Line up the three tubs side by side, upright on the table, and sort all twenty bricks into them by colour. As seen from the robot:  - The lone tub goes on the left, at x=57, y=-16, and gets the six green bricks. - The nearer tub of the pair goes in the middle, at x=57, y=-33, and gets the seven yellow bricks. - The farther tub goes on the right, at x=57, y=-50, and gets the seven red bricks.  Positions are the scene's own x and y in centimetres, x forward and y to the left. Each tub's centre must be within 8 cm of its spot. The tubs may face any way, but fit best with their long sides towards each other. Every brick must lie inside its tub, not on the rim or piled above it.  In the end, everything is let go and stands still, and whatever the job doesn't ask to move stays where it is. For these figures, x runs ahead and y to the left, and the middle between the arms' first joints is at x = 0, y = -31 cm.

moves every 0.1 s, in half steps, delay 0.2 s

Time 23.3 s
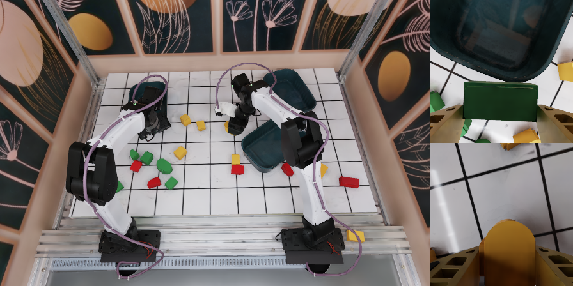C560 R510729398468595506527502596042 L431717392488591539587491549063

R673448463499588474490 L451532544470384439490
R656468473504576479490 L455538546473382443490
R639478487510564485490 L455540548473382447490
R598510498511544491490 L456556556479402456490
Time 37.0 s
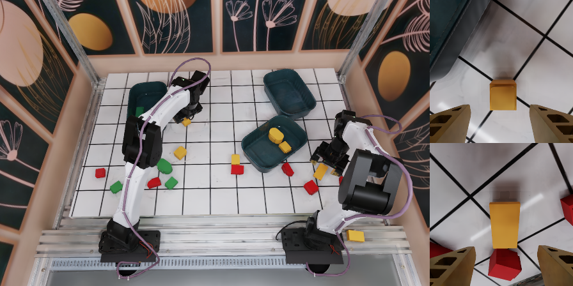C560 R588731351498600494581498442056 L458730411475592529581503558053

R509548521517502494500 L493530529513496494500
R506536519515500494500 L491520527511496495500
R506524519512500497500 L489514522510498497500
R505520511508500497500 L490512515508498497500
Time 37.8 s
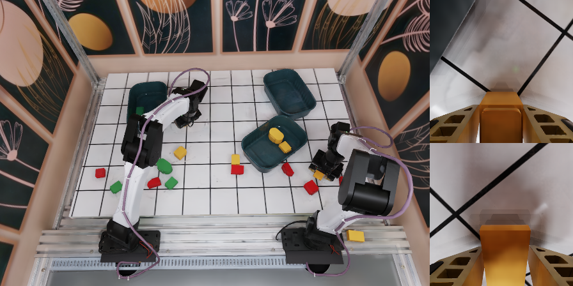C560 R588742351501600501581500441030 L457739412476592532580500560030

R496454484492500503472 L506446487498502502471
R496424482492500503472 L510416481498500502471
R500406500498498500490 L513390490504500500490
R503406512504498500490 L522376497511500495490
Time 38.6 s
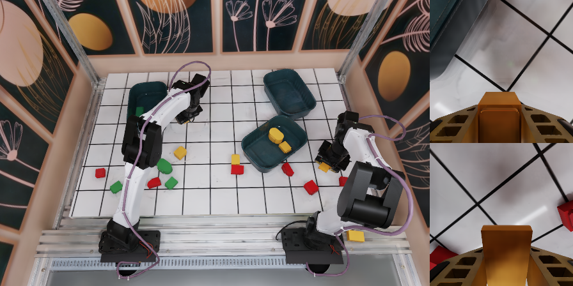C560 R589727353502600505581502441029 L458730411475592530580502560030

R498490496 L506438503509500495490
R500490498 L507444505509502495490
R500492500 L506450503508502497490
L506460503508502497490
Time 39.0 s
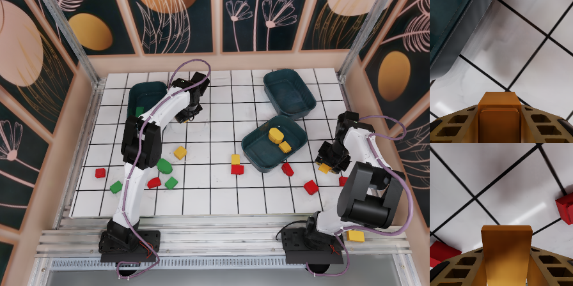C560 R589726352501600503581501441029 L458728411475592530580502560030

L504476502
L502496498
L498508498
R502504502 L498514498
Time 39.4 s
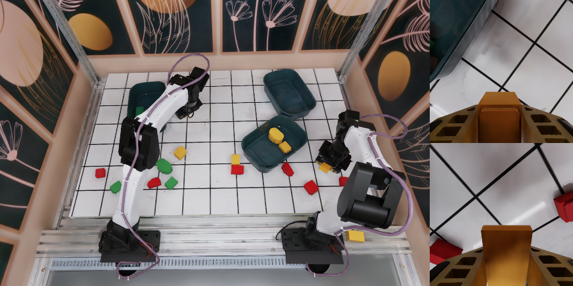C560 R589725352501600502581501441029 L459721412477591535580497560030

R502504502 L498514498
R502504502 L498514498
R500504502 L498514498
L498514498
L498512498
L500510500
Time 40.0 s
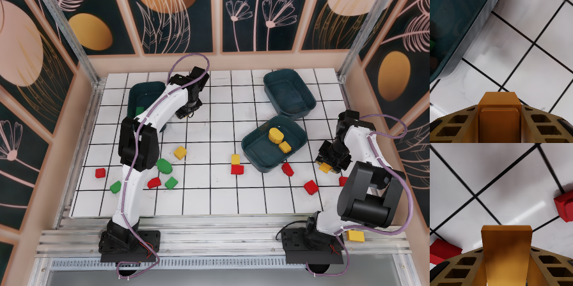C560 R589726352501600501581500441029 L459720411477591535580497560030

L500508502
L500506502
L500506502
L500506500
L500506500
L500506500
L500506500
L500506500
L500506500
L500506500
L500506500
R476500505496490500490 L500504500
R453498508490480503490 L500506500
R416486524488452501490 L500506500
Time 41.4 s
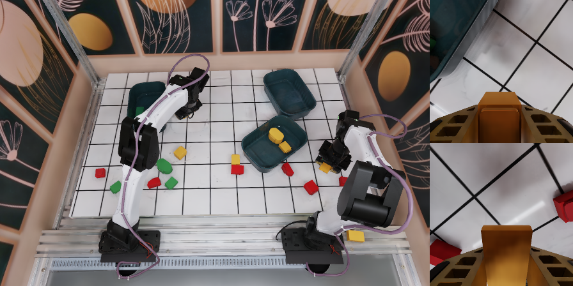C560 R588726352501600501581500441029 L459721411477591534580498560030

R393476533486432502490 L500504500
R380466539488416501490 L500504500
R378464539488406501490
R384472536488410501490
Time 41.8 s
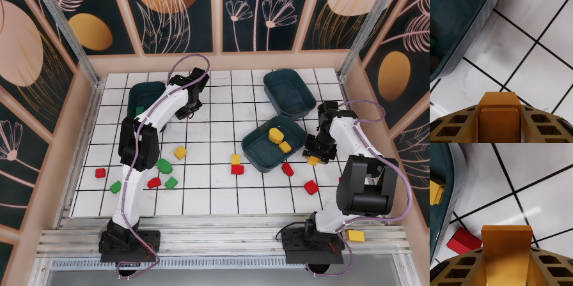C560 R572722361501600500595499470030 L459722411477591534580498560030

R388478538490414501490
R403498544496432500490
R414514551504446502490
R445554531502466502490
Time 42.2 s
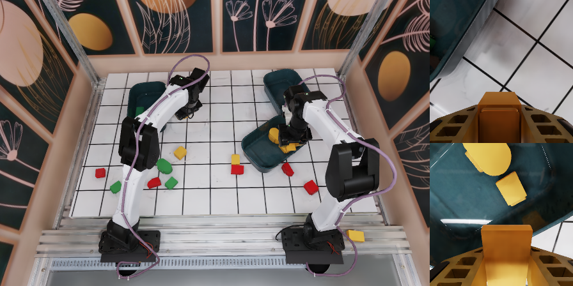C560 R555718371501600501600499510030 L459722411476591534580499560030

R470588518504478503490
R489606505502490502490
R495614495
R496592497498496502490 L524500483492512499490
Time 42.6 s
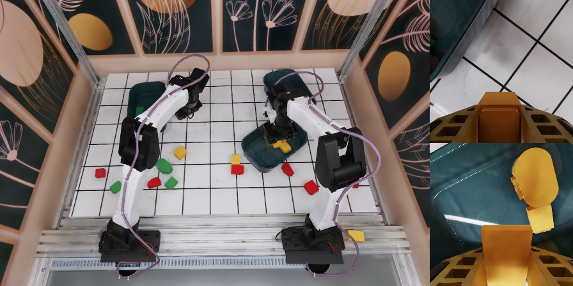C560 R547725376500600502596499527030 L459722411476591534580499560030

R496568497 L548502464486524498490
R495544495498496502514 L594494442479548494490
R498534486496498500512 L632488423475568493490
R508466479496498500511 L653478417474586489490
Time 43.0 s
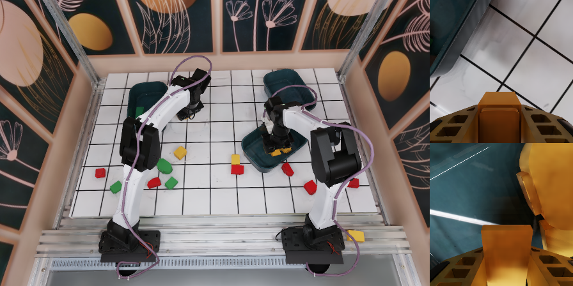C560 R547738374501600500596499528030 L462722409477592533584501555030

R516404470 L659470420478598487490
R538370465498492496500 L654470429484604486490
R554348467501484494500 L647472434488608485490
R590384445494464485500 L647480436494610485490
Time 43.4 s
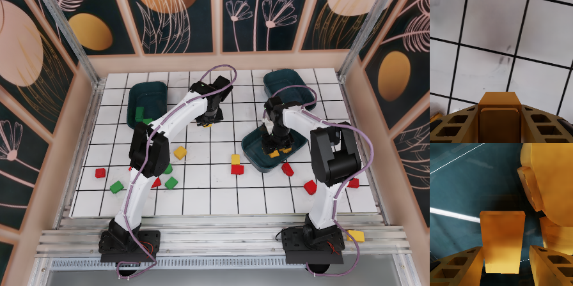C560 R547732374501600500596499529041 L487720397495595531600502509030

R617428419485444476500 L653486437498610484490
R643470404474420469505 L659484434504608481490
R655490400470402465505 L668476437509606479490
R658508406464390466509 L664478442513592476490
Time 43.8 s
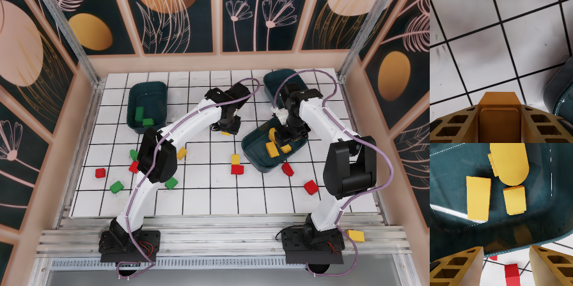C560 R559717371507600503590492543042 L504720388509596526593501464030

R653518415460382467506 L661484450517580474490
R649524415454382471509 L631520464513558478490
R650526421453384476506 L606552477508540481490
R648530427462404483500 L574572495502522484490
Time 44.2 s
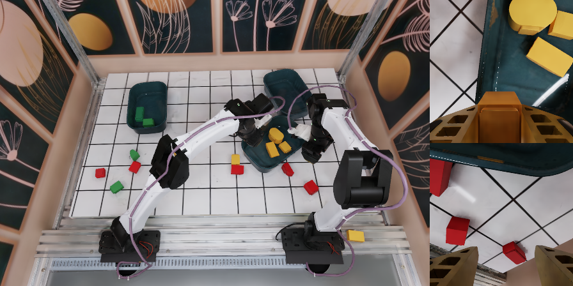C560 R583719358523597493560492580052 L526721379524594523569501427030

R647534434470420486500 L553584504498512486490
R606540445481448492500 L533572506497506488490
R565546458490470497500 L529552505497504488490
R528530480496482498500 L524524501497504488514
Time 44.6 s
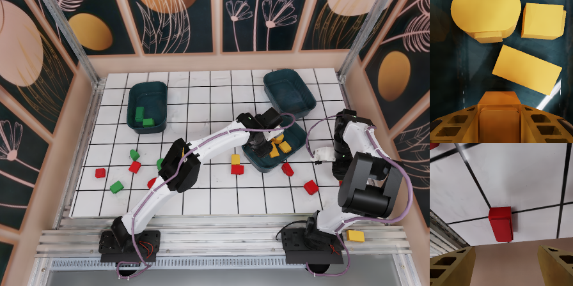C560 R609727344533593484523509597057 L535737376526594522559502420030

R509516491500488498500 L516526496493504491512
R505506495500492498500 L493462479493506495511
R503506490 L474390467493508495500
R500506484 L461344464498536496500
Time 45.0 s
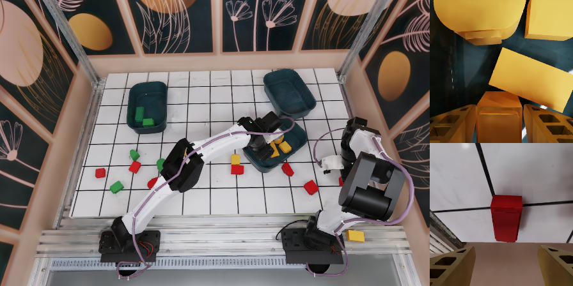C560 R612730344535593485516510598057 L536739376527594522559502419042

R500506484 L451310464502562500500
R500504484 L456338469504596502500
R501498492 L458382471503620506500
R502496496 L463426464503636506500
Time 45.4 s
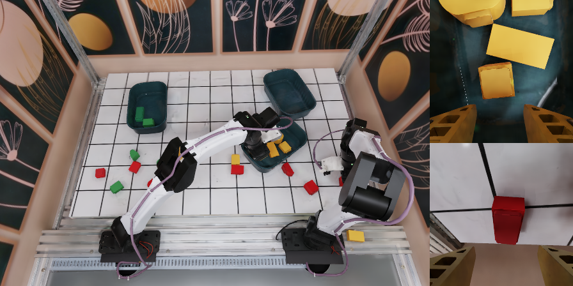C560 R612731343535592485514511598057 L530728373525595518544505411042

R500494500 L468450454503644506500
L474470453506648501500
L478482454505648495500
L473490459505636491500
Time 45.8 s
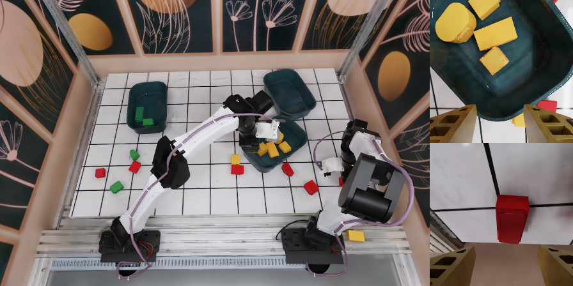C560 R612730342536592485514510599057 L525715371527596507476513404042

L472490465506622485500
L478508466498584486500
L489514463493550489500
L511476476498524480500
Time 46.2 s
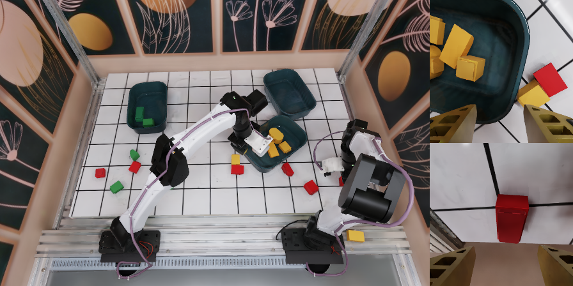C560 R612730342536592485514510599057 L520720368523597494430512430042

L523448487501512476500
L523434489501506474500
L523430489499504476500
L518432486497502478500
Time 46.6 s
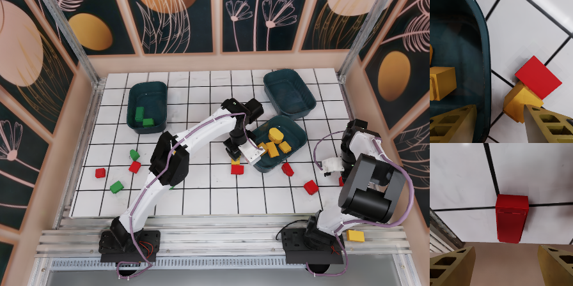C560 R612730342536592485514510599057 L517728366519598489420508440042

L518436486495502478500
L517440488498502480500
L513454488496502484500
L507478493497500490500
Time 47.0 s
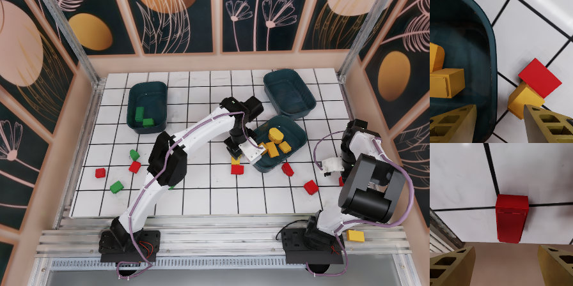C560 R612730342536592485514510599057 L518724365524597489420513441042

L503500496
L500510500
L498510502
L496512502
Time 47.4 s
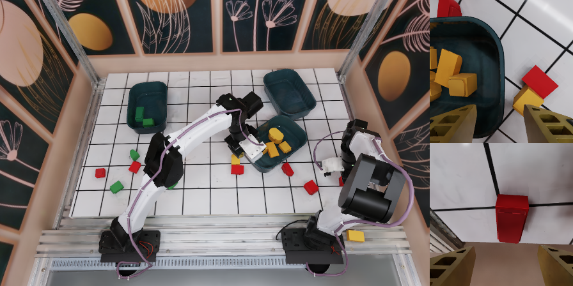C560 R612730342536592485514510599057 L520718364530595488421518442042

L496510502
L496510502
L498506504
L498506502
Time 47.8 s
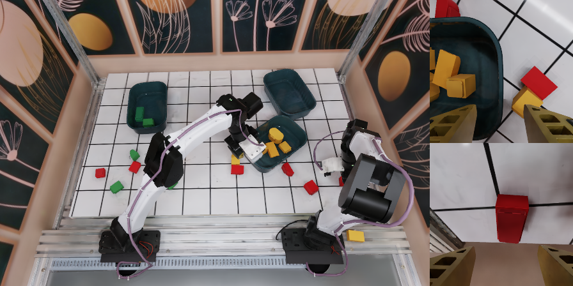C560 R612730342536592485514510599057 L520719364529595487421517442042

L498506502
L498506502
R509514511510502497500 L512526503502500500500
R519528524519502492500 L527548505506500497500
R523540525525502491500 L530580498502500500500
R526544529527502489500 L529604492500500504500
R523536527525500491500 L525596491499500506500
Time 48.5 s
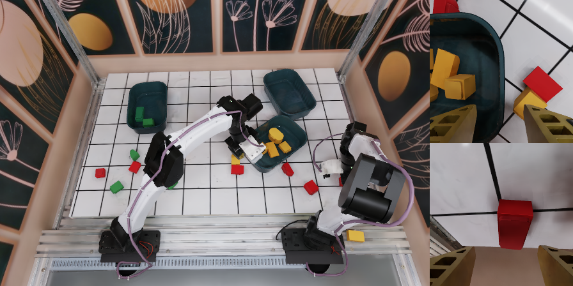C560 R612734341536592486515509599057 L521722364530595488421518441042

R519526526521498491500 L520588485497500508500
R517518524517498494500 L510562483497502508469
R513514521515498494500 L498538484495500511469
R510508517512498497460 L497522488497500508473
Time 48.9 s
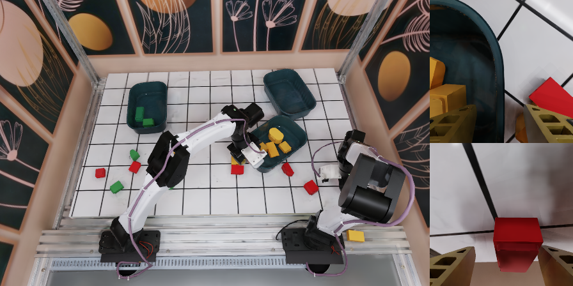C560 R614740341539592491516502599057 L523732363530595487421517441035

R505504511506498499460 L497514492499500508489
R503490506502498500463 L497502494499500506500
R500480500500500502471 L495488495
R497450510498500502471 L491466491499500506500
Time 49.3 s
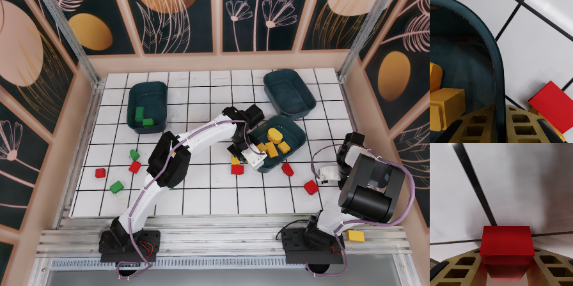C560 R614742340539592493517500599030 L523733363529595487421516441004

R496422521496500502471 L490444487497502508497
R500404566504500500490 L495424489499502506497
R502404597510500497490 L501408494
R495438573 L508426499504502500497
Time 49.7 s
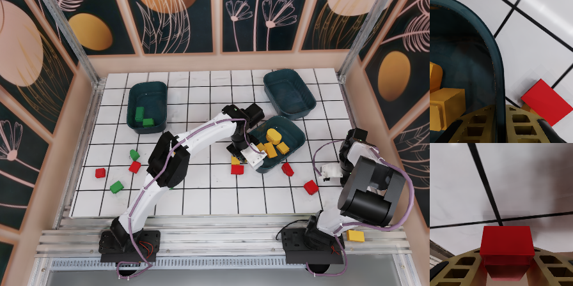C560 R615733344539592493517500599030 L522727362527595485421514441004

R494480533 L508448499504502500497
R492508497489502505490 L503486494
R495510495490502503490 L501504494497502506497
R498508502494500503490 L503512494499502506497
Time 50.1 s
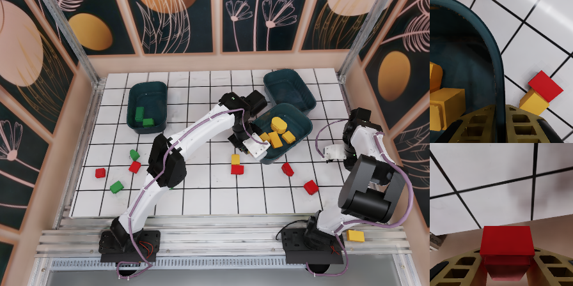C560 R615724353541591499516494599030 L523715363531594489421519441004

R499506506 L508510497
R499504508 L508504497
R501498508 L506504499
R501496508 L506504501
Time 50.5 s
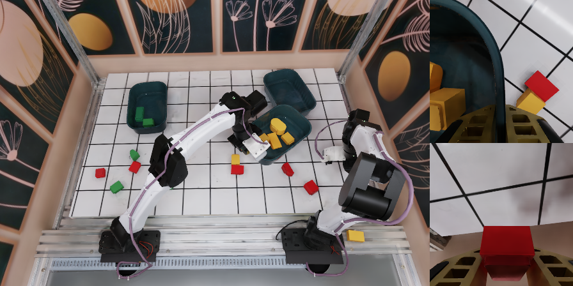C560 R614725352540592495516498599030 L523716363529595487421517441004

R500498504 L502504502
hold
hold
L504498498
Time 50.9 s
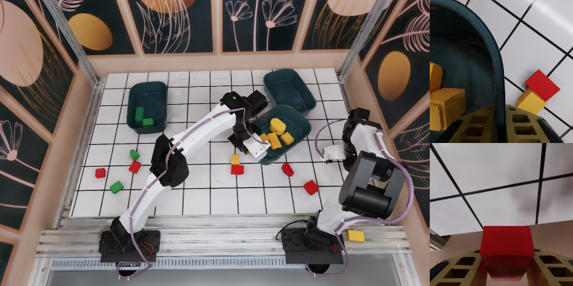C560 R615725353540592496516497599030 L523716364529595487421516441004

L504498498
L504498498
hold
hold
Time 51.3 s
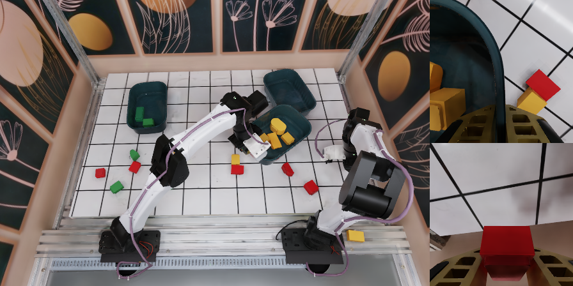C560 R615725353540592496516497599030 L523716363529595488421516442004

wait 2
L496472498502498496497
L491444495503496494497
L474428519505486493497
L457414546509476493497
R478498521507510507490 L447416577513456492497
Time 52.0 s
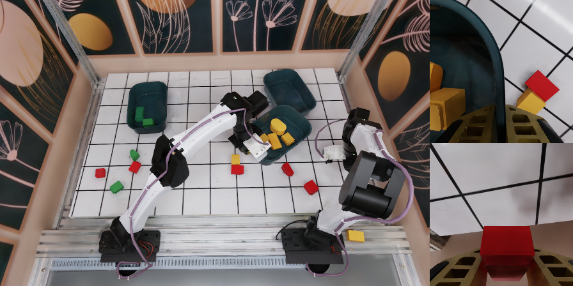C560 R615725353540592496516497599030 L523715363528595488421516441004

R461498543514518512490 L434426605515438494497
R437486594533534520490 L429444609512426497497
R421478632549548524490 L434448603511422495497
R413468664564560532490 L442460590507422495497
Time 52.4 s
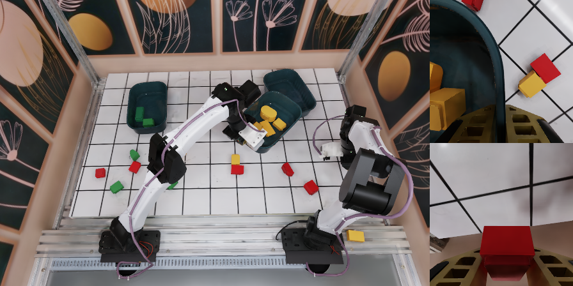C560 R612725357539592497520495598030 L517710373530595495433517427004

R411464676575568539490 L448468585506424497497
R412462672579574549490 L451460591511426489497
R414460672579576557490 L454452600518426482497
R415454676578576563490 L453478596514434484497
